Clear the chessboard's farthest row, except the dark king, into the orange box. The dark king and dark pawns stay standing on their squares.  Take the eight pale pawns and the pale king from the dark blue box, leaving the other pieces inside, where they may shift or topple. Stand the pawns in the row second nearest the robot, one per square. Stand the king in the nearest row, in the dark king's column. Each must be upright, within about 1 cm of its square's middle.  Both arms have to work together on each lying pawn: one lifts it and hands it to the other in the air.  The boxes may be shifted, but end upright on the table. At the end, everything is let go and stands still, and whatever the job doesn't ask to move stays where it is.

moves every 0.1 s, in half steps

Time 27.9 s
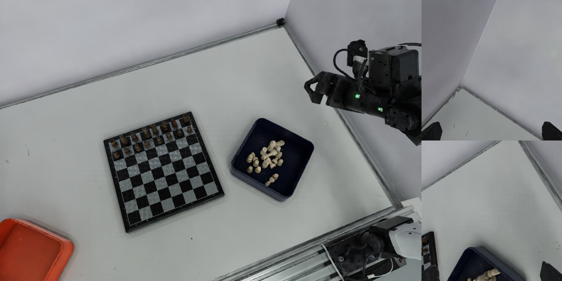C567 R566641345471572563593537500095 L370598281442514580570459558094

R499502497499498497460 L505504504497504501460
R496504494497494497460 L508510507493508501460
R494510489497490492460 L517522516485516505460
R491512486494484489467 L528532522478524506468
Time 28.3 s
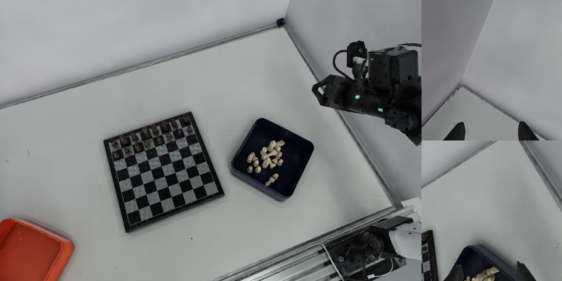C567 R567642344471574561593536500042 L371600282444516581572461557042

R484516481493478486474 L539542533470534510474
R480520475490472483489 L545546537467540513489
R474518473490468481500 L551544540464544514500
R471514471490466481500 L553536540465546516500
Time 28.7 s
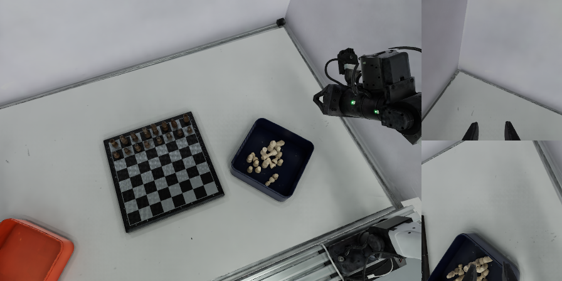C567 R565647340471580553595529507024 L375610287456530585581472552024

R470510473493464480500 L553526540467548517500
R471504476494464483500 L557524540470550516500
R471504476494464483500 L560526539468550515500
R474504474492466482500 L561530537468550515500
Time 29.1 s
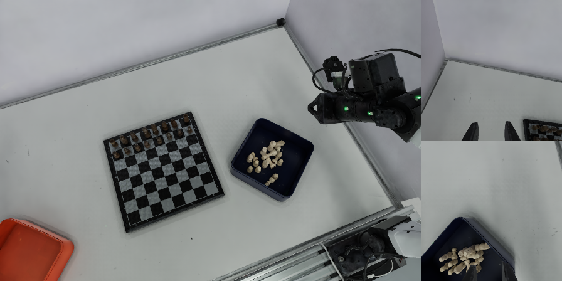C567 R563651336471585545596522520024 L381617293472543586591484538024

R472506474492466482500 L561530537468550515500
R472506474492464482500 L559532536468550515500
R474508473492466482500 L559532534468550515500
R474508473492466482500 L559532534466550515500
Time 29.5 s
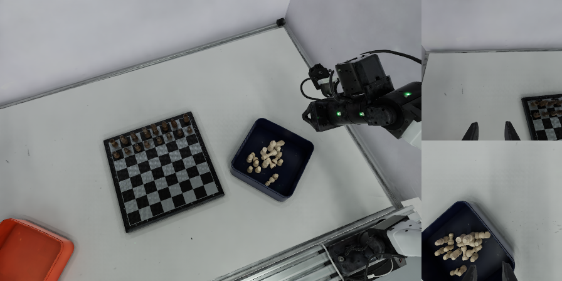C567 R559654332473590536593515532024 L388624299487557581598494520024

R474508473492466482500 L558534532467552513500
R476508473491466479500 L557536529467550513500
R478508474491466479500 L557538525467550513500
R478508474491466479500 L559540524465550512500
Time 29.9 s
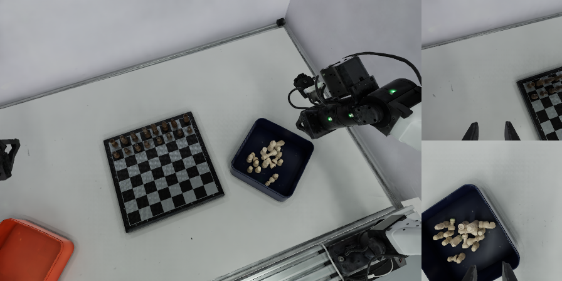C567 R556657327476593526589510545024 L394631305500571571600501499024

R481510473493466480500 L559538524465552512500
R483510474493466480500 L558540521466550510500
R483510474493468480500 L558544517464550509500
R484508474492468477500 L557546514462550509500
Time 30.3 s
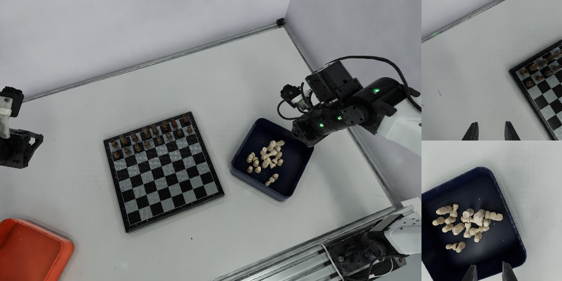C567 R553660322480596517582506557024 L401638312509582557597505478024

R483508474493470480500 L558544512462550509500
R484510474493472480500 L557544508462550509500
R485512473497478486500 L560552507470538505500
R484510474499486491500 L562556505478526502500
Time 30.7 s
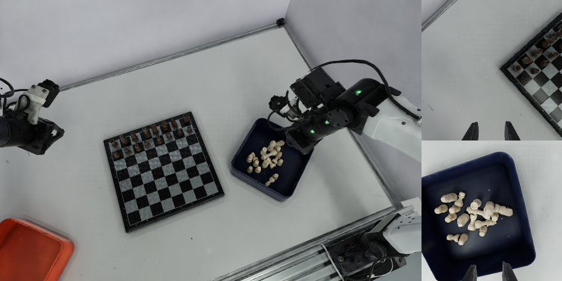C567 R550663318485598511575504566024 L408646319514589543591505459024

R487508480500492494500 L559552502486514499500
R489512478500496494500 L551538512492510499500
R493514480 L540526518
R492514482 L530522523
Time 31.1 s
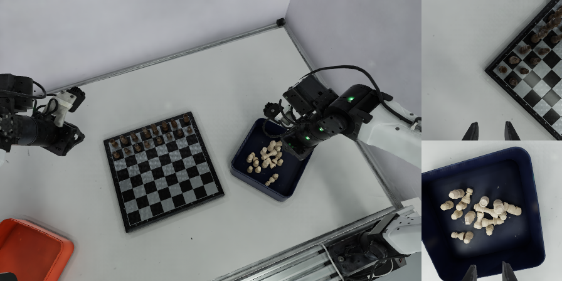C567 R548665315487599510573503569024 L416654320517592536589502454024

R493512486 L524518520
R492506493 L519506518
R494504493 L516500519507498499500
R494504493 L516498519507498499500
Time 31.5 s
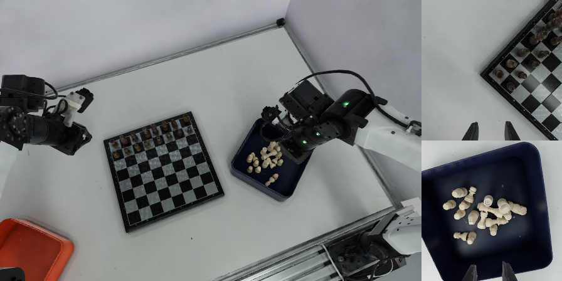C567 R547666313487599510573502569024 L418657321517592535588501453024

R495506491 L516502519
R495506491 L516508515
R495504491 L517512516
R496502494 L514512514
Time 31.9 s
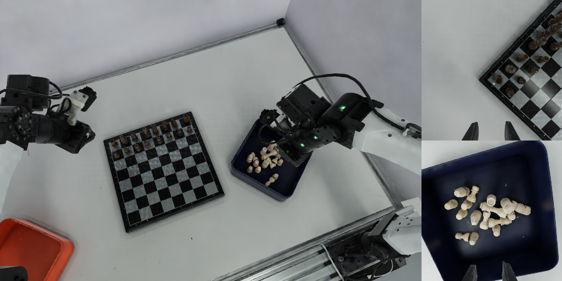C567 R547668312487599510573502569024 L420659323518592536589501454024

R497500497 L510504513
R498496499 L508494512
R498496499 L506490511
R501496498 L506488511
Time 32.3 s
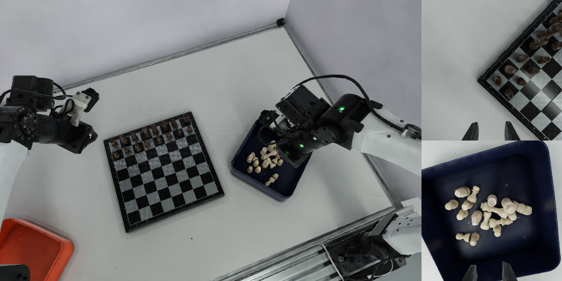C567 R546668312488599510573502568024 L420660323517592535589501454024

R501496498 L504490510
L505492509
L503496503
hold
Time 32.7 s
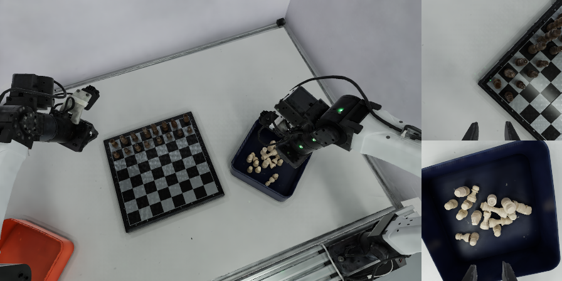C567 R546668312488599511573501568024 L421659324517591537589502454024

R500496500
R500496500
hold
hold
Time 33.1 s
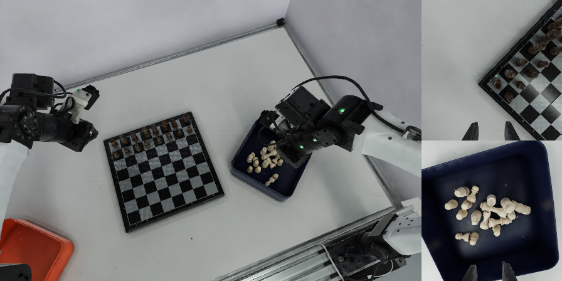C567 R547667312488599511573501568024 L421658324517591537589502454024

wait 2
R499506497500484504500 L500502500
R500510496501470509500 L502504501
R499514493501456513500 L502506501
R494510493500446515500 L502510501500502500500
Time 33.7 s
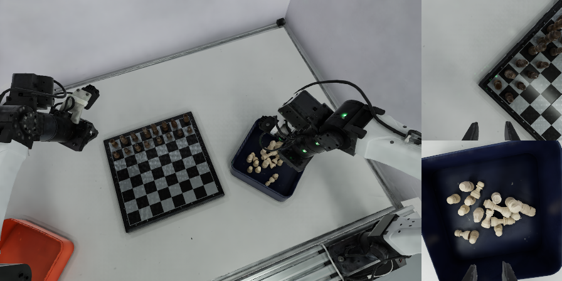C567 R547669310485598510565502576024 L421658325517591538589502454024

R493510497502442518500 L504514501
R489510496502440518500 L504518500497504501500
R490512492501438520500 L506524496496506500500
R488510491501438520500 L507528494496506500500
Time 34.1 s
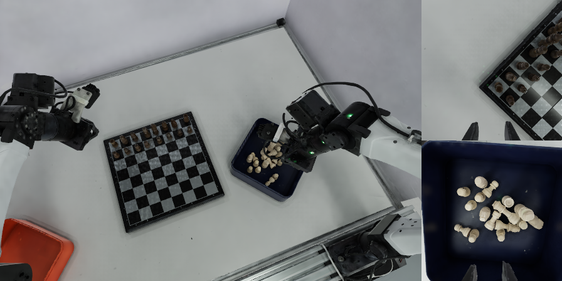C567 R547672309477597506544505590024 L421659325517591539589503454024

R488510491501436520500 L508530497496508500500
R487510490501436520500 L509532495496510500500
R487512489500436522500 L510532496497510501500
R490516487498436521500 L512536496497512501500
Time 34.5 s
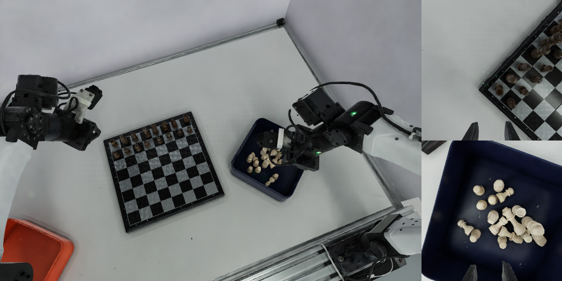C567 R547673308470595500518505598024 L422662326518591538588503453024

R491520486496436520500 L512540496496512500500
R491524484495436517500 L513532499498514499500
R490524481493436517500 L513534499498514499500
R493524480493436519500 L514540497496514499500
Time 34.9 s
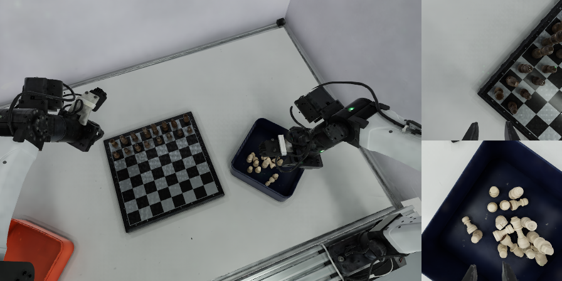C567 R547675307465593492490505599024 L422664327518591538587504450024

R494520478493436519500 L515542495496514499500
R495516481493438519500 L516542493496514499500
R493506484493454517500 L514534491495512496500
R493504486493454519500 L514530493497512497500
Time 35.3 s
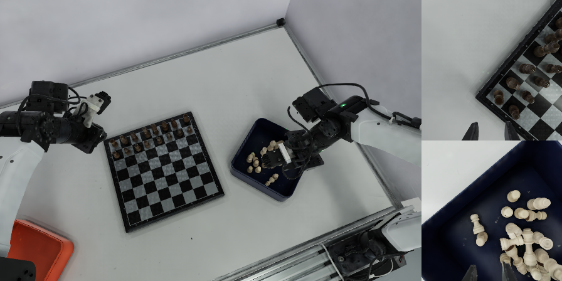C567 R547679305464592483465504594024 L423668327518591538585504448024

R492502488493452519500 L515526495497512497500
R493504486492446520500 L516528493497512497500
R494508483492442520500 L516530491495512496500
R494502483491456518500 L515526489495512496500
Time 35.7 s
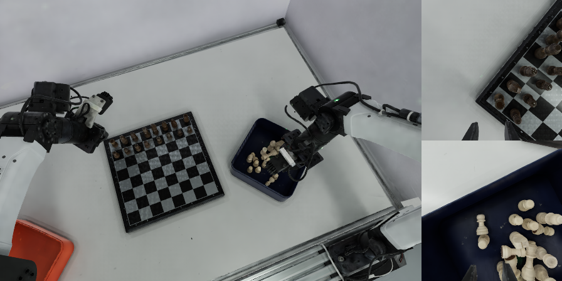C567 R547681304464590475444501583024 L424669328519590538584505446024

R495496485490472513500 L513524488495510496500
R494490489489486511500 L511522487493510495500
R495490491488492508500 L512520485493508495500
R494490493488496508500 L511518487493508495500
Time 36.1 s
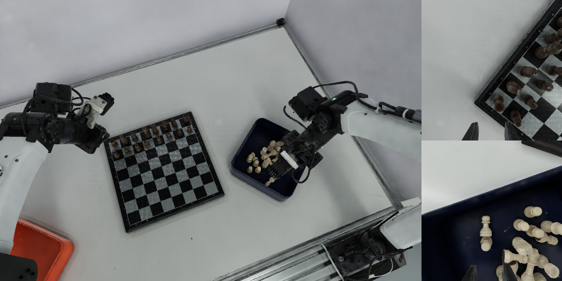C567 R547681304464589473437499578024 L424671328519591538584505446024

R494492493486498507500 L511514487495508496500
R497494492489500506500 L510512487495506496500
R499496493490500503500 L507512488494504498500
R499496493 L505504493
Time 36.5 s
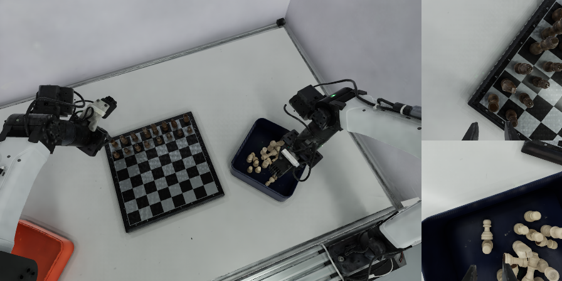C567 R546680303462587468437501578024 L425673327522591535582502443024

L503496499
hold
hold
hold
hold
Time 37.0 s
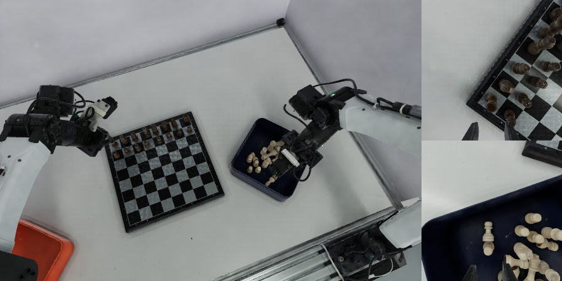C567 R546680302462586467437501578024 L425673327522591535582502443024

hold
L499496502
L499496502
L499496504
L499496504
L499496504
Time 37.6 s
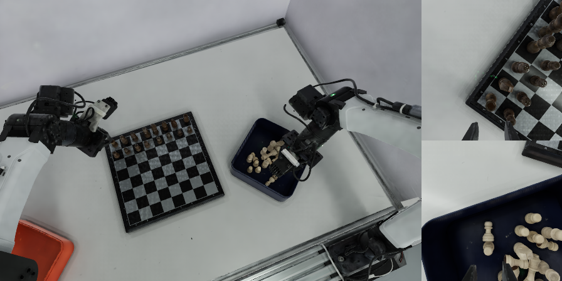C567 R546680302462586467437501578024 L425673326522591534582502443024

L499496504
hold
hold
hold
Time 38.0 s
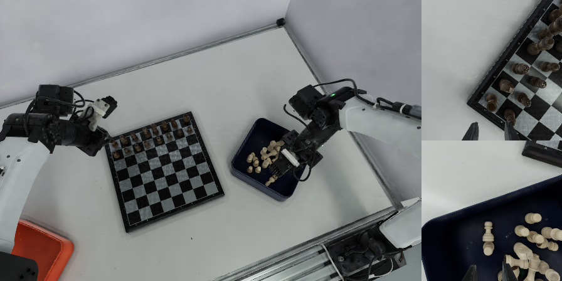C567 R546680302462586467437501578024 L425672327522591535582502443024

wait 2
R502508501 L500512500
R504512500 L502522501
R503522497 L501532503
R505530493 L503542503500500500500
R503538488 L506548502
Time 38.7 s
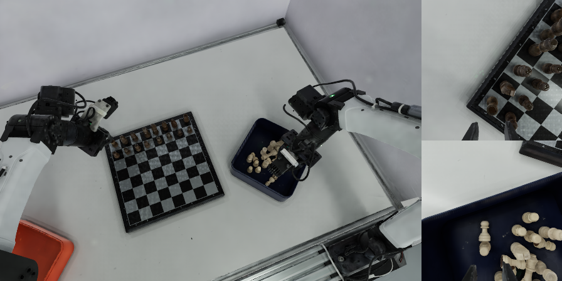C567 R546681303461587468437500578024 L426674327522591535582502443024

R500540483 L507546505
R499532487 L505536504
R497528486 L505532504
R493526484 L501530503
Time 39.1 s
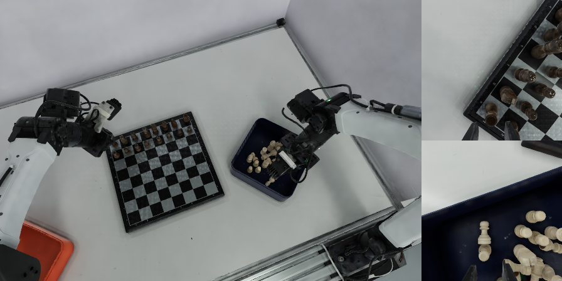C567 R545685303461587469438500579024 L427677328523591536582503442024

R493526480 L502530501
R494528478 L502532501
R495528481 L503532499
R498522482 L503528499
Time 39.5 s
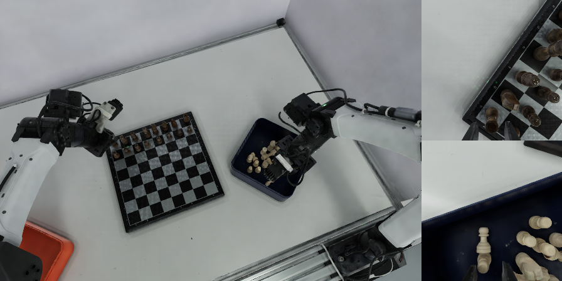C567 R544687302461587469438500578024 L427679329523591536581503442024

R498520484 L503526499
R500516483 L501526498
R500516483 L501524498
R503514482 L499522497
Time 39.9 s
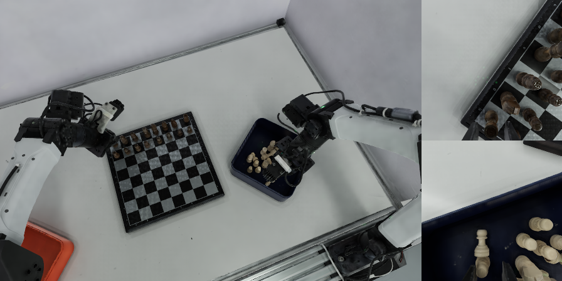C567 R544688302461587470438499579024 L427680329523591536581503442024

R503512482 L499518497
R503512482 L499518497
R503512482 L499518497
R503510486 L499518497
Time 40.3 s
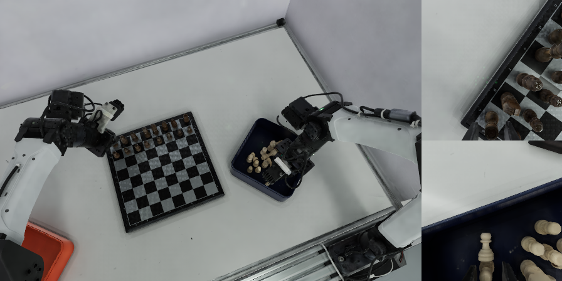C567 R544689300461587468438501578024 L427680330523591536581503442024

R503506493 L500516496
R501502498 L500514496
L499508497
hold
